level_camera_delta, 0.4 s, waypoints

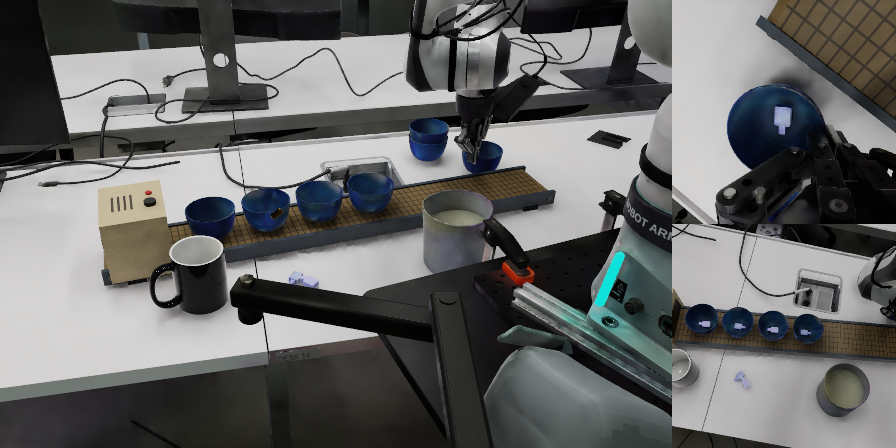R 288 617 1224, 10 99 14, -60 17 -78, 4. Camera 667, 0 54 84, 100 0 0

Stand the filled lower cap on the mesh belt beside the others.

R498490498500497500496
